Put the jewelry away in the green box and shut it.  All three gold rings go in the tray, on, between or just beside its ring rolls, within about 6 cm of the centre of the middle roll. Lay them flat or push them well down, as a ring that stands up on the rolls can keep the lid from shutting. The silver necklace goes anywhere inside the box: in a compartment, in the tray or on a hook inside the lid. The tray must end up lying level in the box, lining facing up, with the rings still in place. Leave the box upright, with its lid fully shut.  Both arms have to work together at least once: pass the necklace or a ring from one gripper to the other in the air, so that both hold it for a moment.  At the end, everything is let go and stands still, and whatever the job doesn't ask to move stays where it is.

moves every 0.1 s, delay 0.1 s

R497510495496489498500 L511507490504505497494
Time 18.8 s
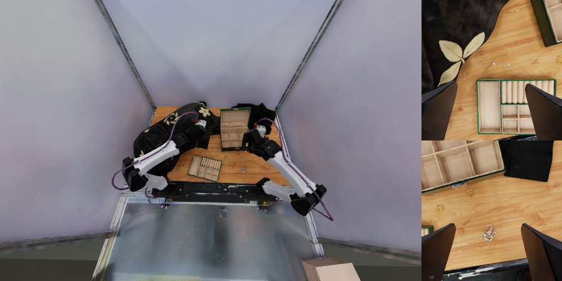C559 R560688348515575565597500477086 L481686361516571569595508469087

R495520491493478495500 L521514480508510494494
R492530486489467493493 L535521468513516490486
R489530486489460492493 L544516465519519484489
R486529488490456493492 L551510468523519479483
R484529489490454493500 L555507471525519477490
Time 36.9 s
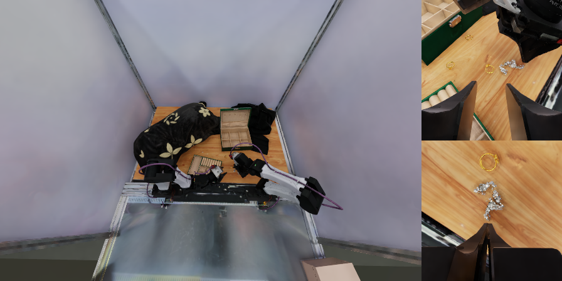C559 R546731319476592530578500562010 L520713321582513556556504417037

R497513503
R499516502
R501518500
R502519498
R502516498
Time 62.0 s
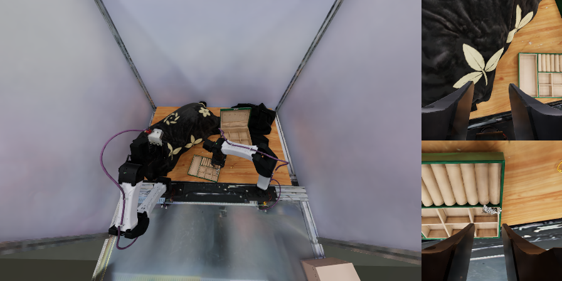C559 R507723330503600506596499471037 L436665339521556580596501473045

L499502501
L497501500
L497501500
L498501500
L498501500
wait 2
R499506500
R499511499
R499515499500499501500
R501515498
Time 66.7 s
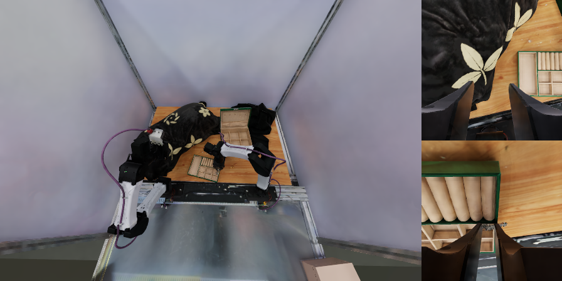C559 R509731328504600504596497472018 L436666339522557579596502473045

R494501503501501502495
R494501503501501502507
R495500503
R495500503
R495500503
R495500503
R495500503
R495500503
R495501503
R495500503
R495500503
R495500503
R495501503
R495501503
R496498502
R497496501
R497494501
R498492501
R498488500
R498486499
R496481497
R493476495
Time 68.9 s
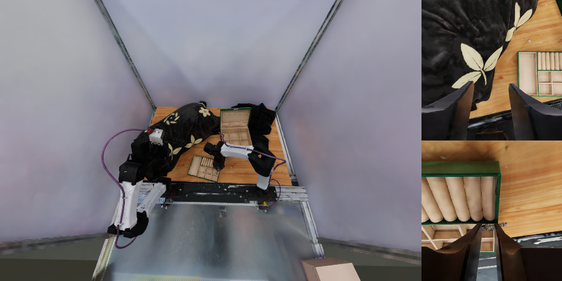C559 R508731328504600504596498471018 L436666339522557579596502473045

R491471493502500502500
R491467491
R495466489
R498465489
R505470490
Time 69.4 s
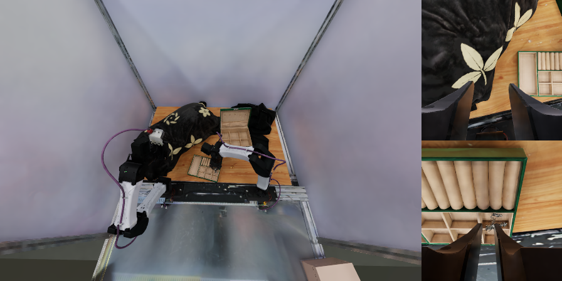C559 R501727328498600508595504471018 L436666339522557579596502473045

R510475490499499497500
R514480491498499496500
R514481492498499496500
R514481492498499496500
R514481492498499496500
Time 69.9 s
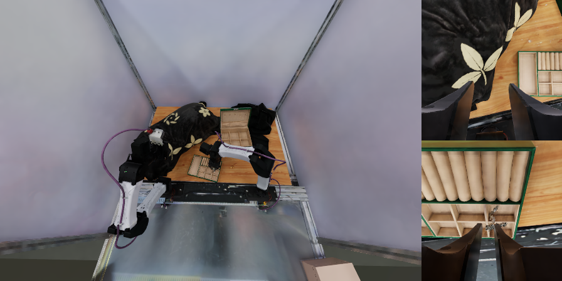C559 R500725327498600507595504470018 L436666339522557579596502473045

R513482493499499496500
R511486494499499497500
R511493494498499496500
R510501494498499495500
R507503496498499496500
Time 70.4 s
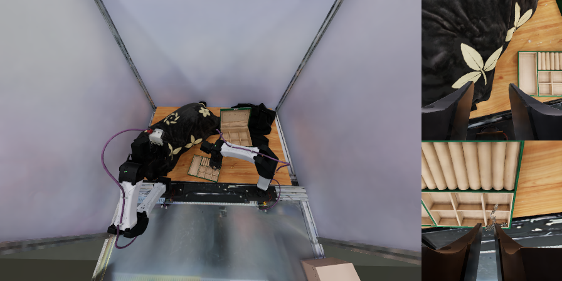C559 R502719326498600507595504470018 L436666339522557579596502473045

R503503498
R501503500
R500503501
R499503501
R499503501
R499503501
R499503501
R499503501
R499503501
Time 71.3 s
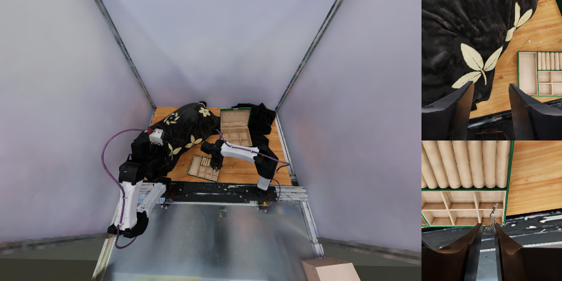C559 R504720325500600506596501471018 L436666339522557579596502473045

R499502501
hold
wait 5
R492494503
R484488506501499499500
R469487511503500499500
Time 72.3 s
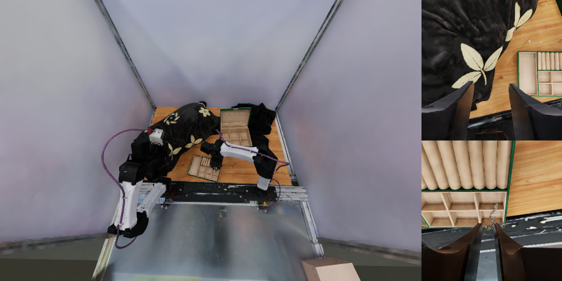C559 R502720326500600506596502471018 L436666339522557579596502473045

R462489512505500497500
R461494512505501495500
R462498513506502494500
R464498515506503494500
R465497516507504494500
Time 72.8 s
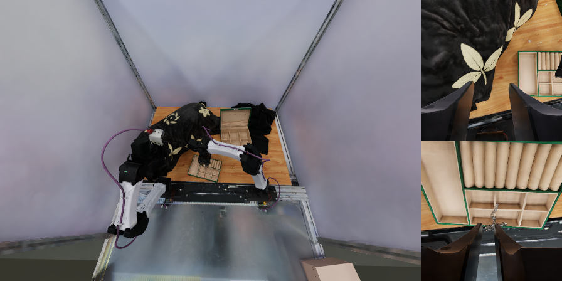C559 R481717333499599514597504474018 L436666339522557579596502473045

R465497516507504494500
R465497515508503494500
R476508504506503493500
R487518494504503493500
R501527483502503492500
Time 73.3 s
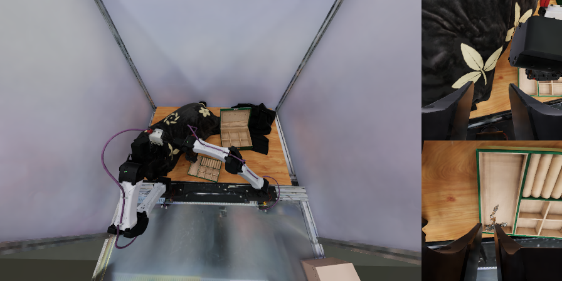C559 R464720339501598522597505474018 L436666339522557579596502473045

R503528481501503495500
R503528484501504497500
R501526488502504499500
R497518494502504501500
R499516495502503501500
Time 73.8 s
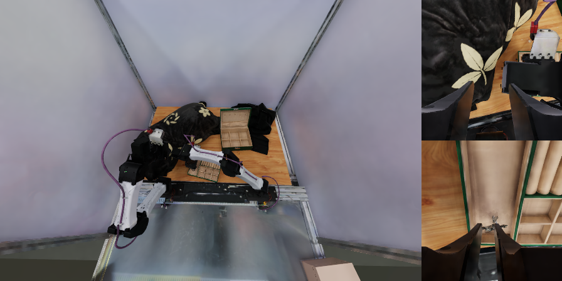C559 R464731331507598521597499474018 L436666339522557579596502473045

R498508498502503502500
R501505499502503501500
R501499500502503501500
R502498500
R503497500
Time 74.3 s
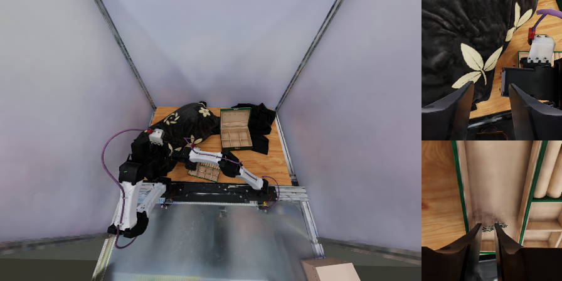C559 R463734331506597522596501473018 L436666339522557579596502473045

R504497500
R504497499
R504498500
R503497500
R502497500
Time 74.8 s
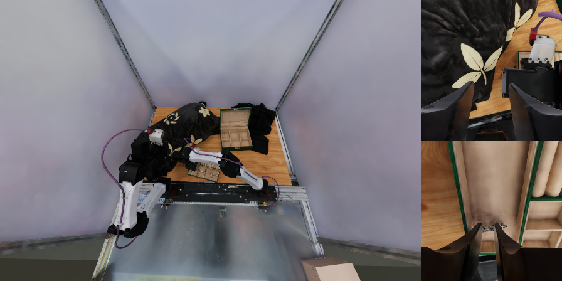C559 R463734331506597523596501471018 L436666339522557579596502473045

R501497500
R501497500
R501497500
R501497500500499500514
R501497500500499500508
R501497500500499500505
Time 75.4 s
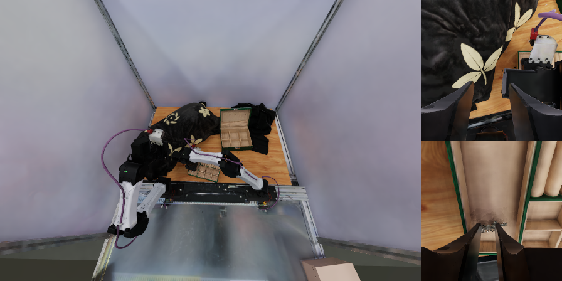C559 R464735331506597523596500471029 L436666339522557579596502473045

R500496500
R500496500
R500497500
hold
R501486499
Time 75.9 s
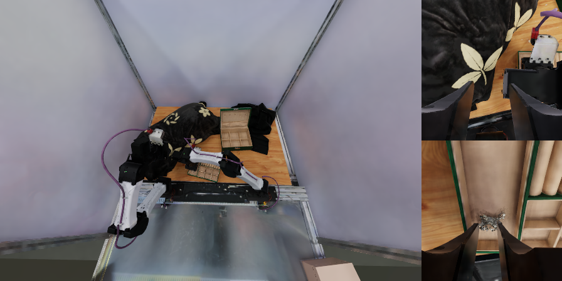C559 R464734331506597523596501471026 L436666339522557579596502473045

R502474498
R512464499500498500500
R520458500500496502500
R542470503500493502500
R559487506499491500500
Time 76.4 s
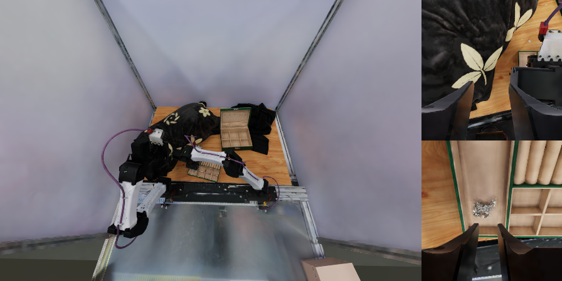C559 R468725329506597523597500474026 L436666339522557579596502473045

R566504510499489501500
R559511517499488503500
R553514516499487505500
R549512514499486506500
R549511512499485507504
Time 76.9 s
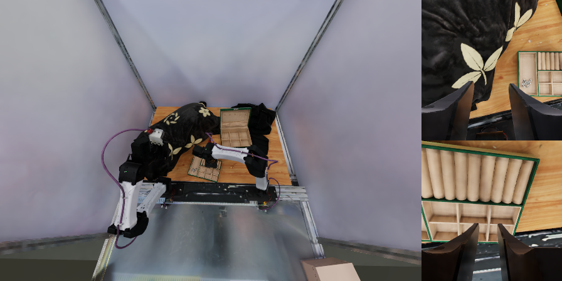C559 R501723330509597522599494485026 L436666339522557579596502473045

R550510512499484507500
R551510512498484506500
R552511512498484505500
R545511511498484505500
R540511509498485505500
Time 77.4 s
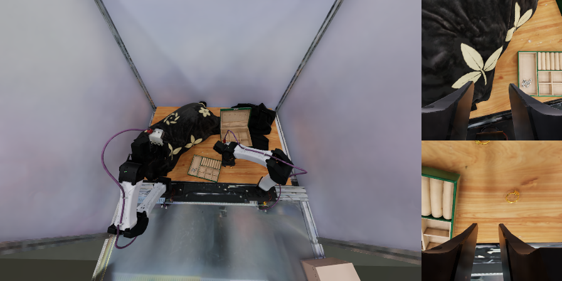C559 R530725332504598521600496499029 L436666339522557579596502473045

R519509507498487505500
R502507506498490504500
R490507504498493504500
R488507503498495504500
R489507503498497504500
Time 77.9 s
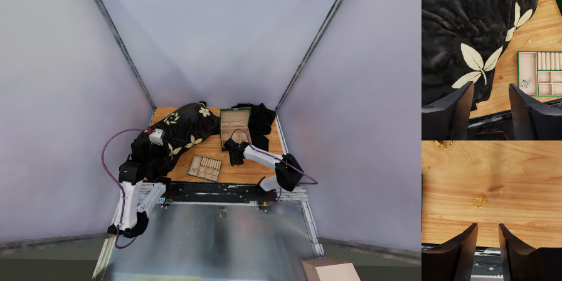C559 R538725333501598521600497508029 L436666339522557579596502473045

R489507502498498504500
R491507502498499503500
R494506501
R497504500
hold
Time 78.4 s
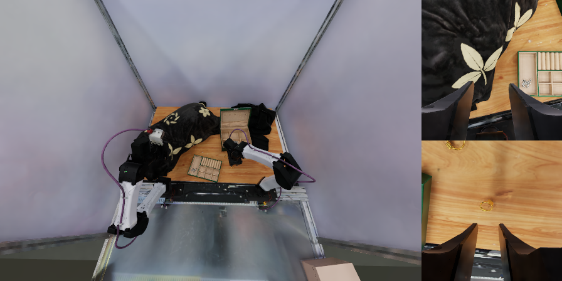C559 R535727334497598520599501511029 L436666339522557579596502473045

hold
hold
R502500499
R502500499
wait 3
R501507500
R500513501
R500517501500501499500
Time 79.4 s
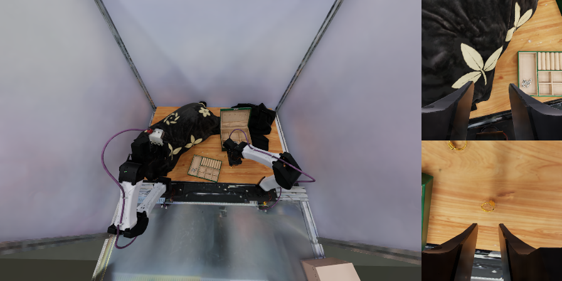C559 R536728333497598519599501511029 L436666339521557579596502473045

R497516504
R496512505
R495509507
R496509506
R496509505
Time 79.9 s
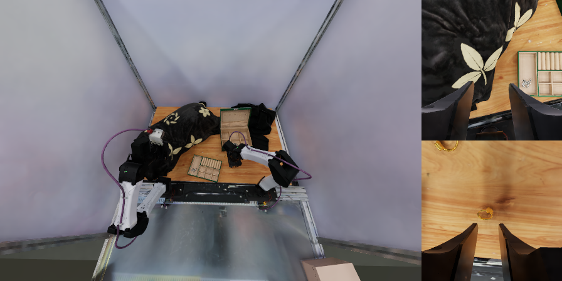C559 R536733333498598518599500511029 L436666339521557579596502473045

R497510504
R497507504
R497504504
R497502504
R498501504
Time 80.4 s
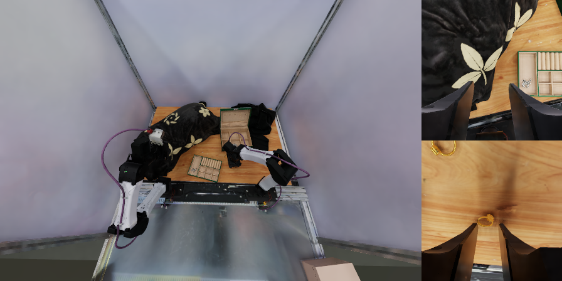C559 R535736333498598518599500511029 L436666339521557579596502473045

R498501503
R499501502
hold
hold
hold
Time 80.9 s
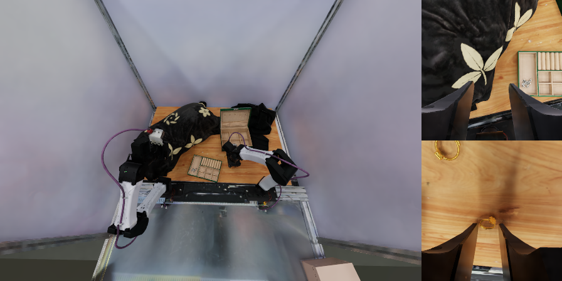C559 R535736334497598519600501510029 L436666339521557579596502473045

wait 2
R501502501
R501505500
R500506500
R500505500
R500505500500500500480
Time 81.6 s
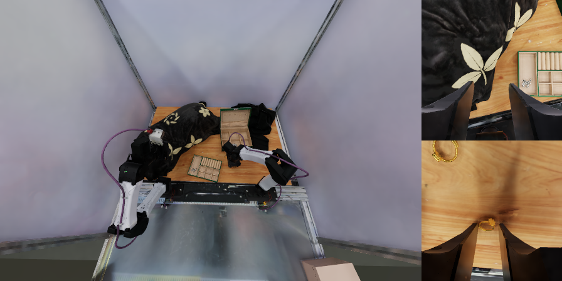C559 R535737334498598520600501510029 L436666339521557579596502473045

R500506500500500500480
R499505500499500500485
R499502499499500501492
R499487499499500501492
R499471499499500500492
